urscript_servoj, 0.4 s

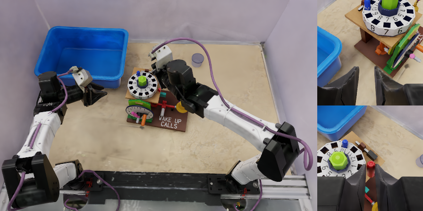R joints 47 85 71 -4 17 -6, 354 -3 281, 83 46 -31, 53 -83 19, 13. L joints 10 65 40 -3 63 28, 309 213 206, 54 -81 -23, -84 -55 -3, 24. Camera -158 -1 963, 47 0 -88, 2 -100 2
servoj([0.8278, 1.4762, 1.2395, -0.0760, 0.3026, -0.1089]) # right
rq_move(219) # right
servoj([0.1818, 1.1399, 0.6912, -0.0510, 1.1032, 0.4880]) # left
rq_move(186) # left

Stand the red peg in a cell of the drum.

servoj([0.9827, 1.5819, 1.2941, 0.2210, 0.4864, 0.1801]) # right
rq_move(255) # right
servoj([0.1871, 1.1259, 0.6873, -0.0839, 1.1182, 0.4928]) # left
rq_move(187) # left
